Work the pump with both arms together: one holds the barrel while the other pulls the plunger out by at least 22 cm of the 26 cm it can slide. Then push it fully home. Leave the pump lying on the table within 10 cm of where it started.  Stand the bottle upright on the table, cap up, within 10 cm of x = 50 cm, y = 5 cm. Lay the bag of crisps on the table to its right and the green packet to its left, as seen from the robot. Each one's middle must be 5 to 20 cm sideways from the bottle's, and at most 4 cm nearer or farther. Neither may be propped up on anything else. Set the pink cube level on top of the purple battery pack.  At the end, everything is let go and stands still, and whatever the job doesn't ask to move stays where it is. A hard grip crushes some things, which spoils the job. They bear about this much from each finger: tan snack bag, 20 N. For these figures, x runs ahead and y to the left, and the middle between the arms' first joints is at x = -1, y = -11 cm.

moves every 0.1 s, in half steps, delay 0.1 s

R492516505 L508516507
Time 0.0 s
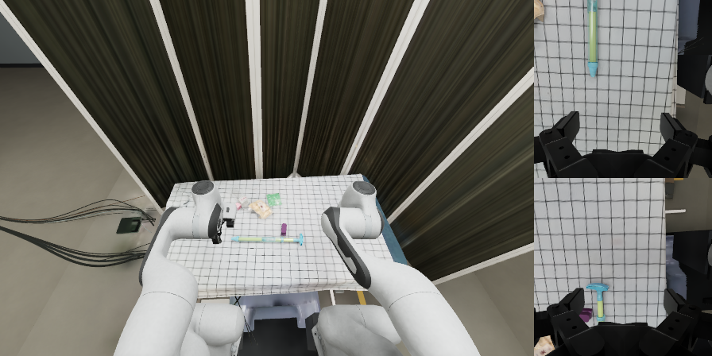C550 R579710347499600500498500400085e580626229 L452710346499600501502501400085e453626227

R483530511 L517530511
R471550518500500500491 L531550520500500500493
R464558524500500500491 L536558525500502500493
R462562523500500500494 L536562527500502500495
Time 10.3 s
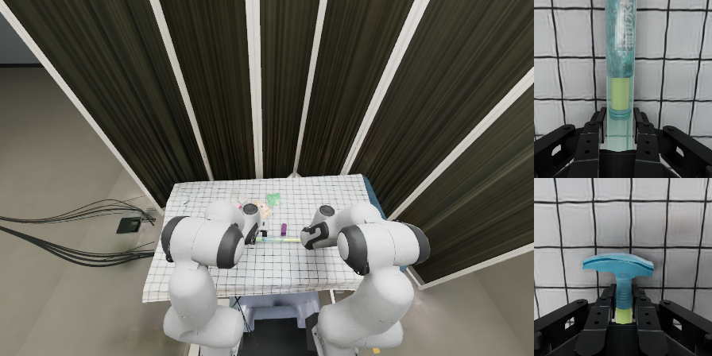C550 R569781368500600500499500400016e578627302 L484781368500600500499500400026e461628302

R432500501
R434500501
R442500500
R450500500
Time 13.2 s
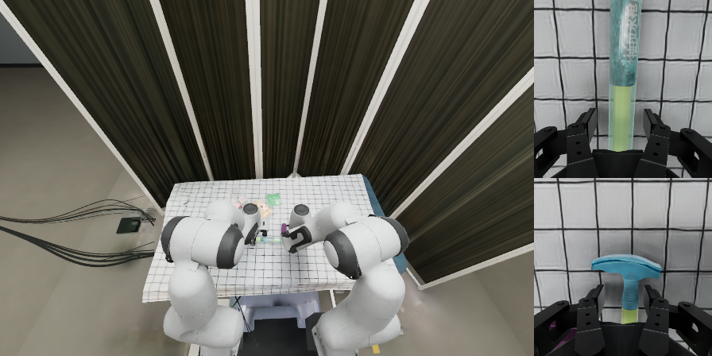C550 R542779369500600500499500400043e569628301 L484779368500600500499500400050e461628301

R517400483 L487426519500492500500
R532406478498500500495 L478450532498484500500
R534430476498500500495 L475484542498480500500
R536448476 L475508546498478500500
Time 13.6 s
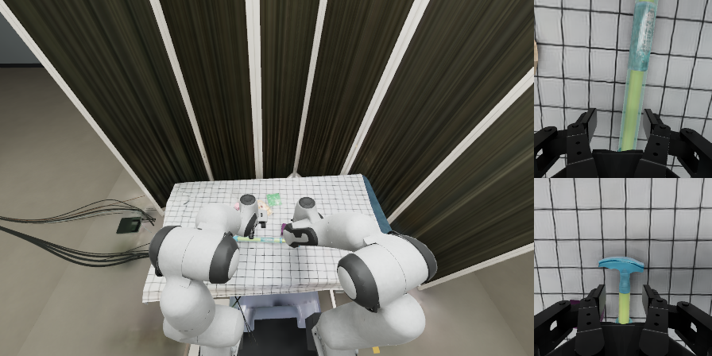C550 R545762367500600500499500400041e572621285 L482768372500600501506501400050e460624293

R525462484 L481504535500486500500
R525454482 L481494535500486500500
R528452480 L477496538500482500500
R538438475 L470500550500478500500
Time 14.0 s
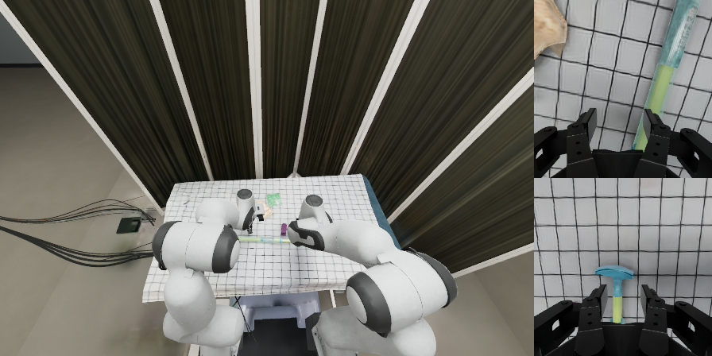C550 R552752363500600500499500400037e574618272 L477768381500600500521500402050e459626299

R528454480 L479502535500484500500
R523460482500500500494 L484500533498484500500
R529456482500500502494 L479498541498480500500
R540436477 L468498556500478500500
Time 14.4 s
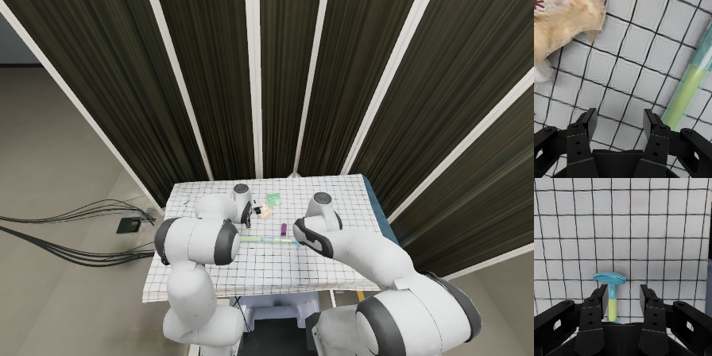C550 R558742359500600500499500400033e577618260 L472769390500600500535500406050e458629303

R525456482 L479500535500486500500
R513478487 L481500535498484500500
R511486491 L474496548498476500500
R515478491 L470496558500478502500
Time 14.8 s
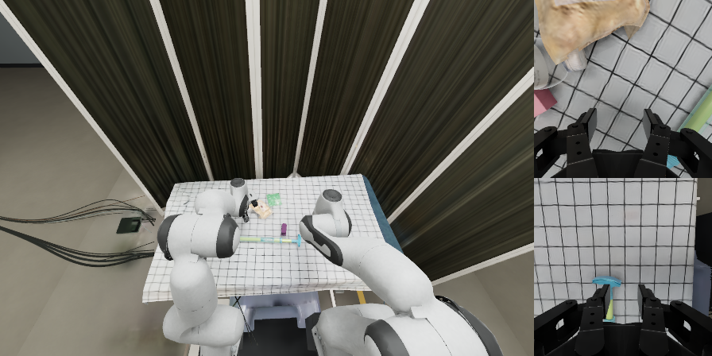C550 R562734356499600500499500400031e578619250 L467768398500600500548500412050e457632308

R511484493 L470500554500478500500
R502498496 L474500552500474500500
L470498552498478500500
L475498544498482500500
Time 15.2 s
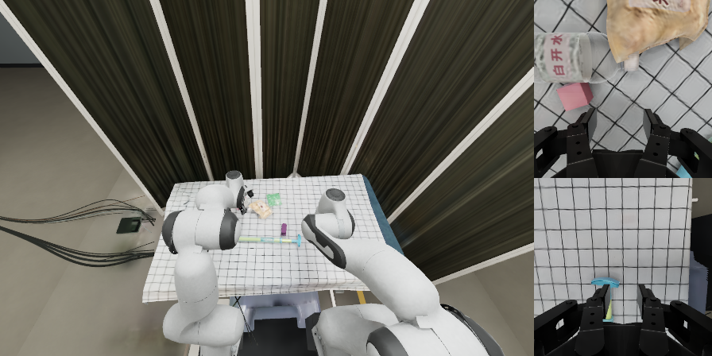C550 R564732355499600500499500400031e579620247 L462768409500600501562501421050e457635314

L483498535500484500500
L484498531500486500500
L486500523498488500500
L489498519498492500500
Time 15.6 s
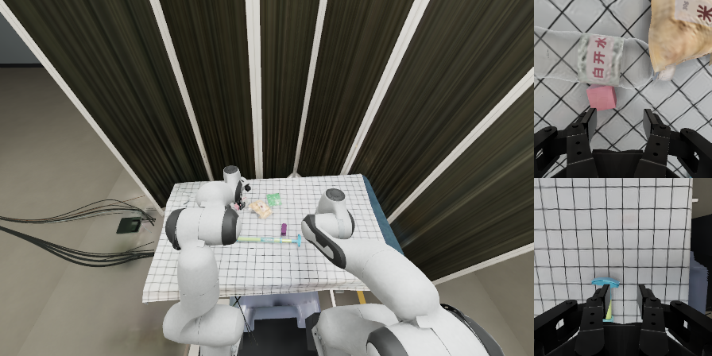C550 R564732355499600500499500400031e579620247 L457768417500600500571500430050e456640318

L491498515500494500500
L491498513500494500500
L493500514500494500500
L491500513500494500500
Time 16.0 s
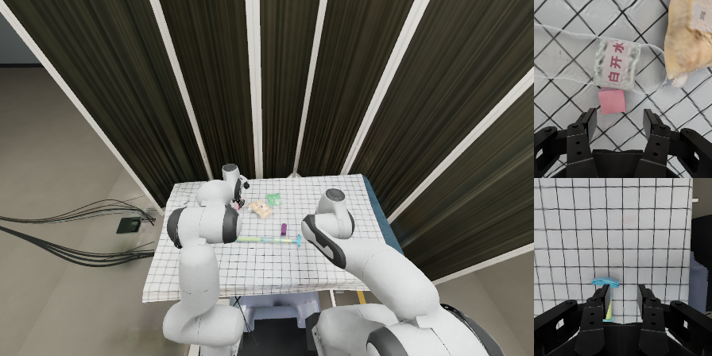C550 R564732355499600500499500400031e579620247 L455768420500600500575500433050e456641320

L491498513500494500500
L493498508
L498498504
hold
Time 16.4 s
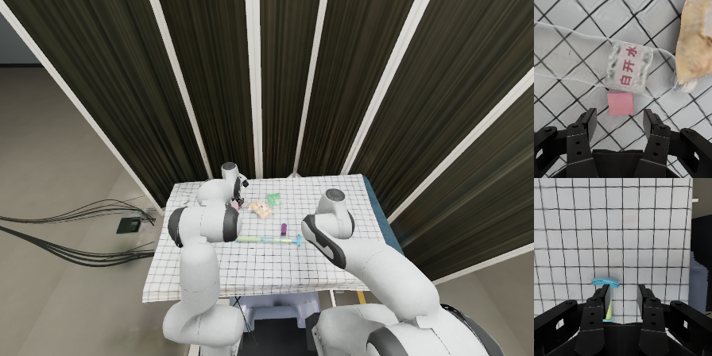C550 R564732355499600500499500400031e579620247 L454768422500600500577501436050e456643321

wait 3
L500510500
L500520502
L498534502500502500500
L498534504
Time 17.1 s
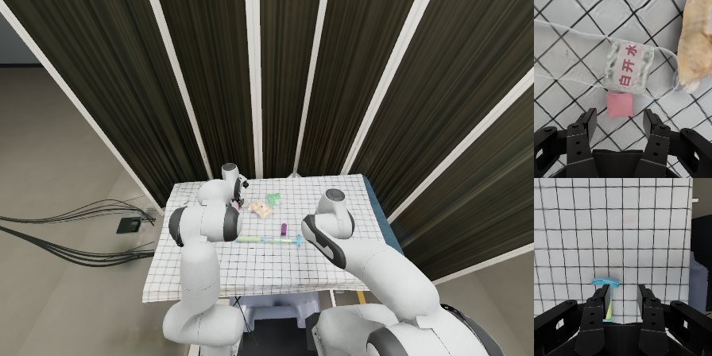C550 R564732355499600500499500400031e579620247 L454771422500600500577500436050e456644322

L500528502500504500500
L500520504
L500516502
L498514502
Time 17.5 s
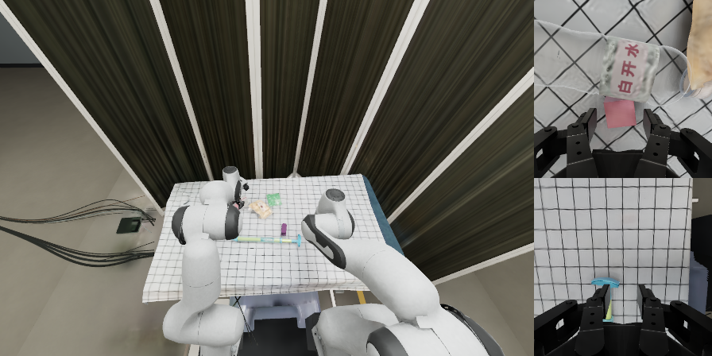C550 R564732355499600500499500400031e579620247 L454776422499600499575500434050e456646325

L498512502
L498512502
L500514502
L500514502500502500500
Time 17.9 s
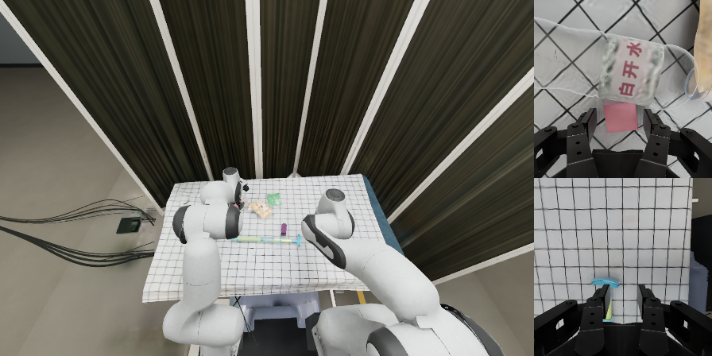C550 R564732355499600500499500400031e579620247 L454779422499600499575500434050e456648326

L500508502
hold
hold
hold
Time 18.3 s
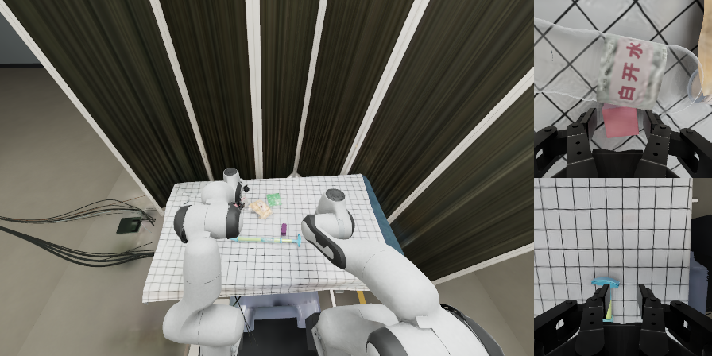C550 R564732355499600500499500400031e579620247 L454780422499600499575500434050e456649327

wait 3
L500500500502500500460
L500500500502500500460
L500500498500500500460
L500500498500500500462
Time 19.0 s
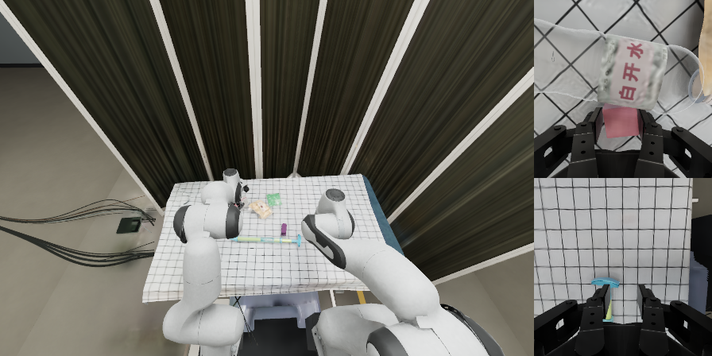C550 R564732355499600500499500400031e579620247 L454780423499600500575501434034e456649327

L500500500500500500470
L500500500500500500471
L496486498500500500471
L494470496
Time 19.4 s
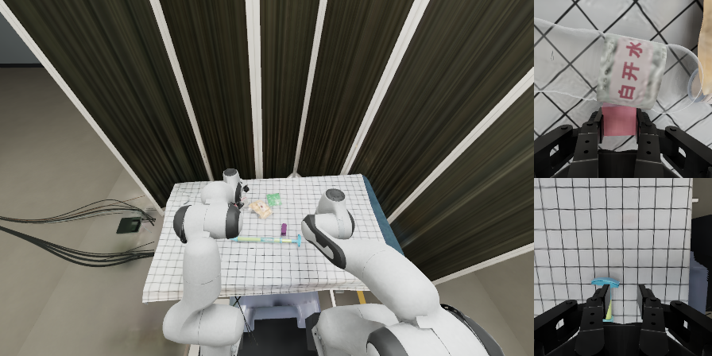C550 R564732355499600500499500400031e579620247 L454780422499600500575501434029e456648326

L497434484
L502410474
L529428466500502500490
L551462466500504500490
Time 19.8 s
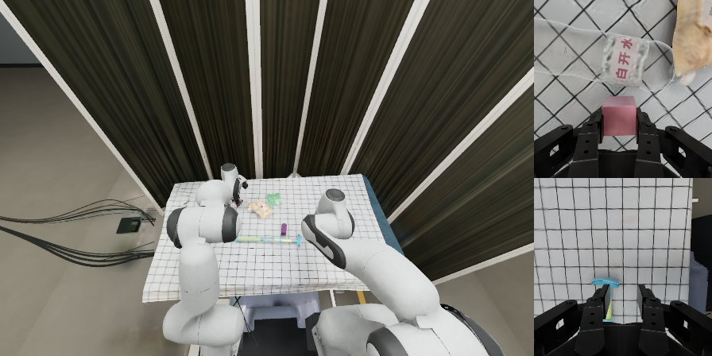C550 R564732355499600500499500400031e579620247 L454766419500600500575500433029e456641320

L567488467
L537492483
L531484480500502500490
L542490475
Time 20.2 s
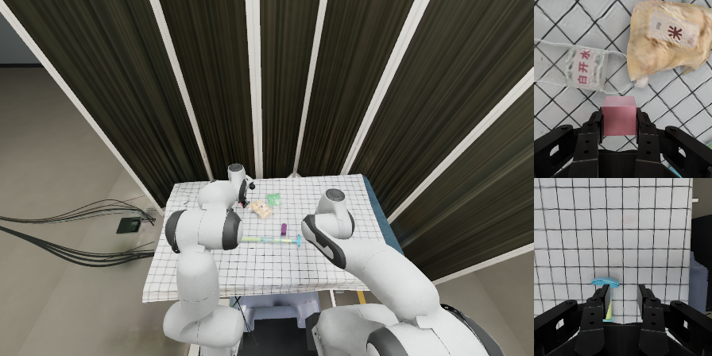C550 R564732355499600500499500400031e579620247 L464762414500600500573500432029e458636314

L569490467
L546490479
L535496480500502502490
L542500477
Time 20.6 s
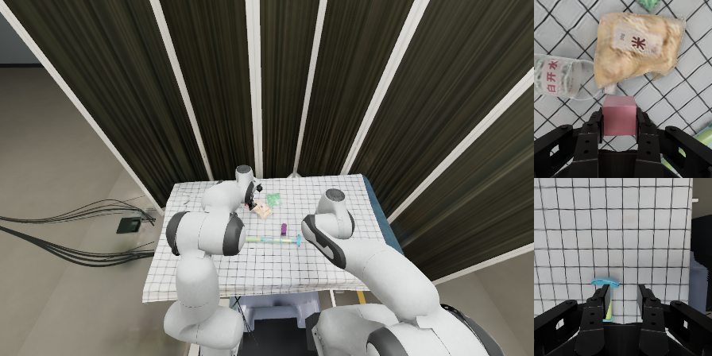C550 R564732355499600500499500400031e579620247 L475760409500600500572500431029e461633310

L569498467500504500490
L546494477
L533498480
L542502479502502500490
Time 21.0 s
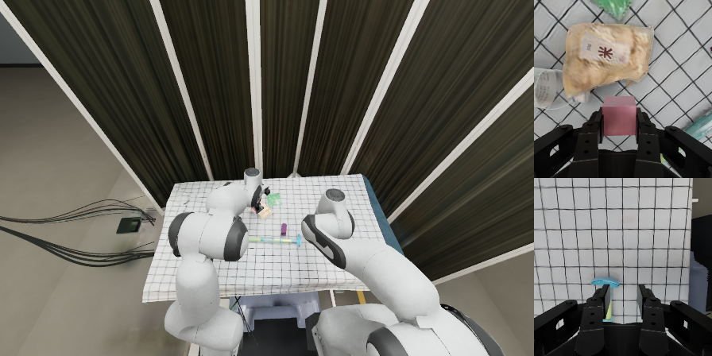C550 R564732355499600500499500400031e579620247 L485759404500600499571500429029e464632307

L571502467
L548500477
L533500482500502500490
L542502479
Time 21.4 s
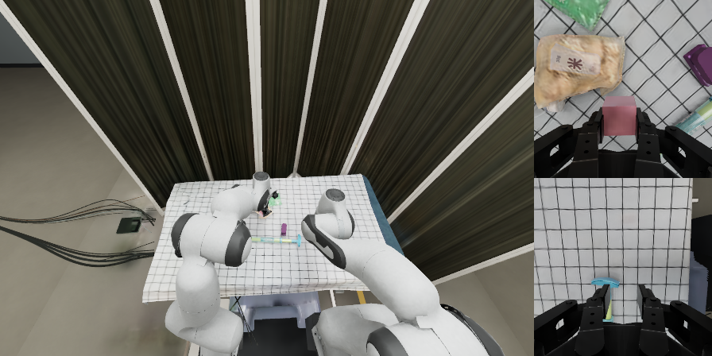C550 R564732355499600500499500400031e579620247 L495759399500600500570500428029e466631305

L569504467
L546502477
L533504482500502500490
L542508479
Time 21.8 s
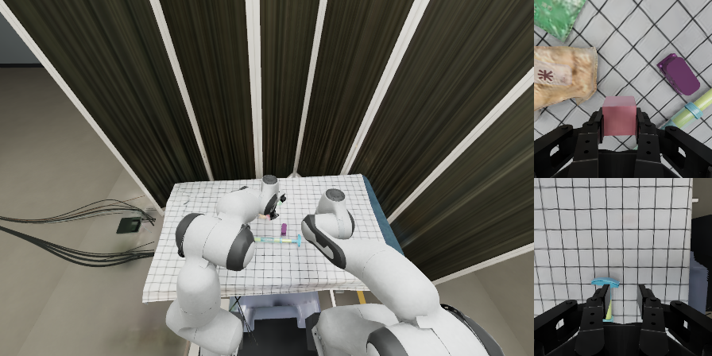C550 R564732355499600500499500400031e579620247 L506760394500600500569500427029e469630304

L571510467500504500490
L548508479
L529510488
L525510490500500500490
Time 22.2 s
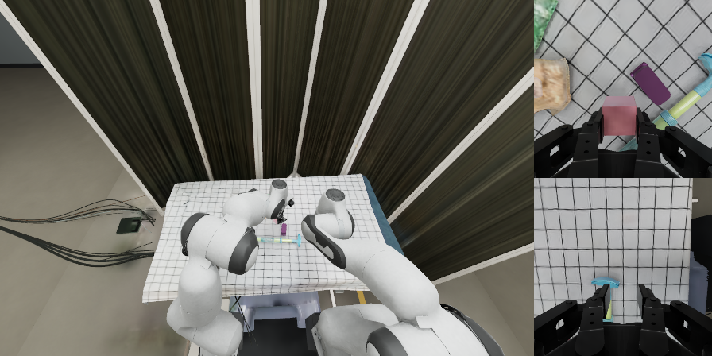C550 R564732355499600500499500400031e579620247 L516761389500600500567500426029e472631303

L541512481
L537510483502502500490
L521506493
L514506495
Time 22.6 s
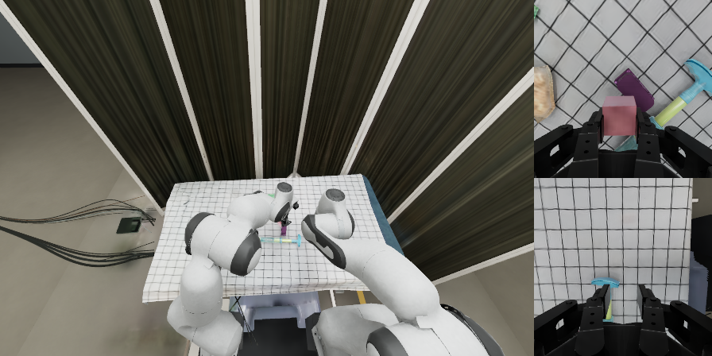C550 R564732355499600500499500400031e579620247 L522763386500600500566500425029e474631303

L517506493
L516506495
L514506497
L512506497
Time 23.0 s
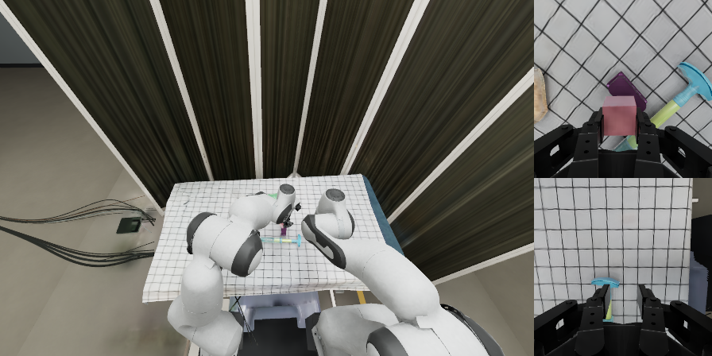C550 R564732355499600500499500400031e579620247 L525763384500600500566500425029e475631303

L514506495500502500490
L510504497
L506502500
hold
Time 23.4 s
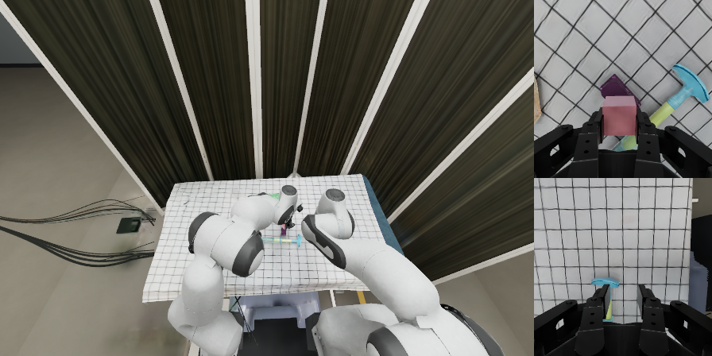C550 R564732355499600500499500400031e579620247 L527764383500600500565500424029e476632303

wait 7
L500510500
L498518500
L498518500
L500514498
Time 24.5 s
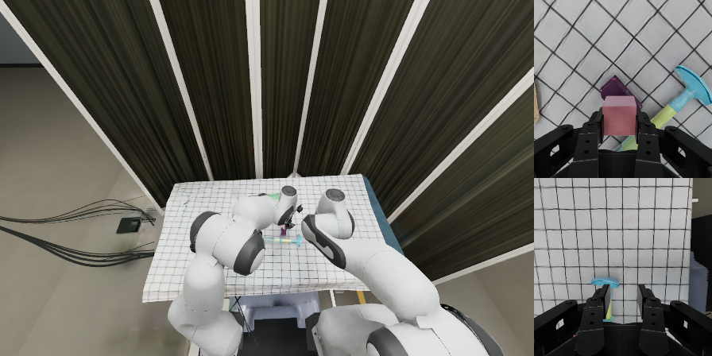C550 R564732355499600500499500400031e579620247 L527767383500600500565500424029e476633304

L500510498
L498514498
L498514500
L498510500
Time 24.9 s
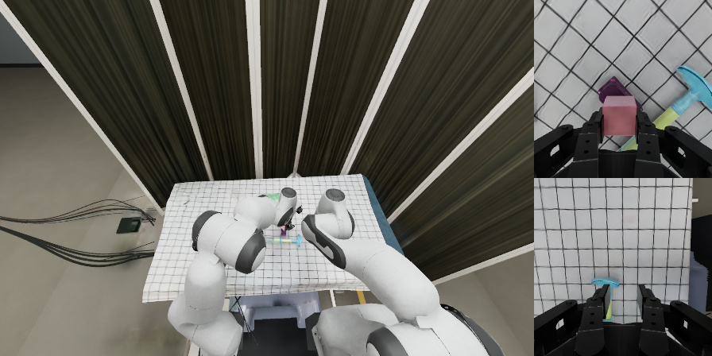C550 R564732355499600500499500400031e579620247 L527769383500600500565500424029e477634306

L500508498
L498504500
hold
hold
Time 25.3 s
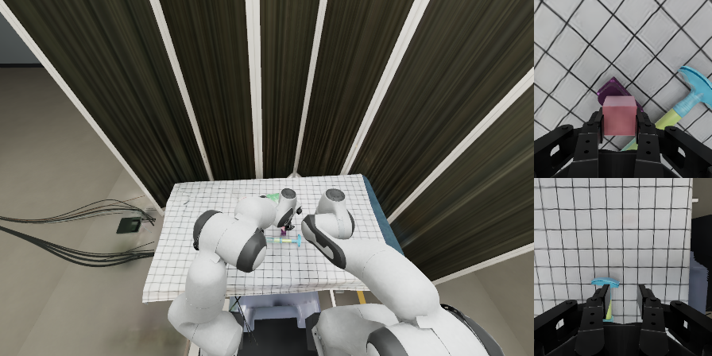C550 R564732355499600500499500400031e579620247 L527771383500600500565500424029e477635307

hold
hold
L500498498500500500528
L500498498500500500528
L500498498500500500528
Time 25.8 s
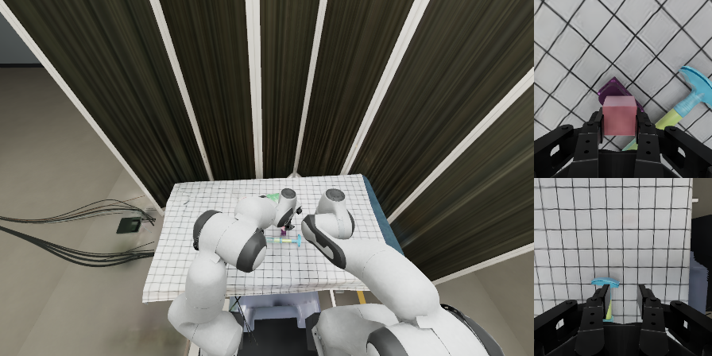C550 R564732355499600500499500400031e579620247 L527770383500600500565500424032e477634306

L500500498500500500520
L500484500500500500512
L500468500
L492442505500504502500
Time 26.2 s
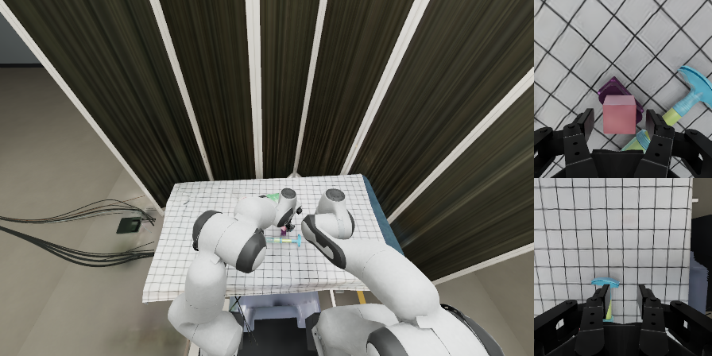C550 R564732355499600500499500400031e579620247 L527769383500600501565501424056e477634305

L485430509498510502500
L466458524498522504500
L454492533500532504500
L449516540500536504506
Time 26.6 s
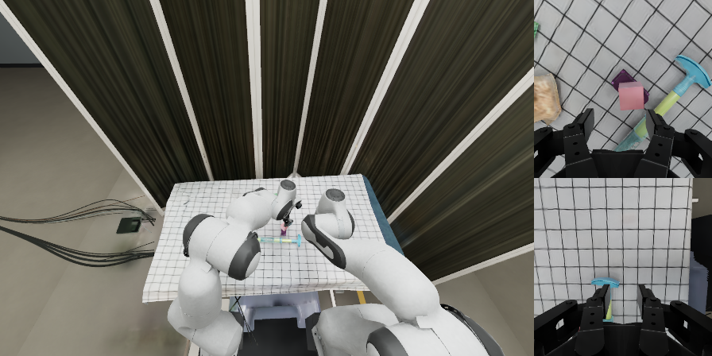C550 R564732355499600500499500400031e579620247 L522758386497600500556502417056e473630301

L453512541500536504506
L453502543500536506507
L449504540500536506500
L449506540500538504500
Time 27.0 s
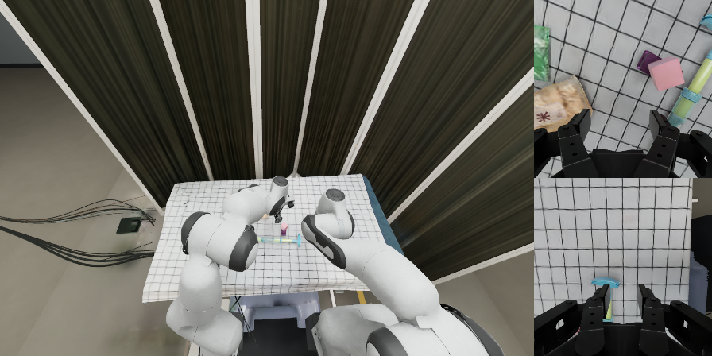C550 R564732355499600500499500400031e579620247 L512760394494600502531504405064e471632305

L451506541500538504500
L453506541502536504504
L453508541502536506500
L451508541500536506506
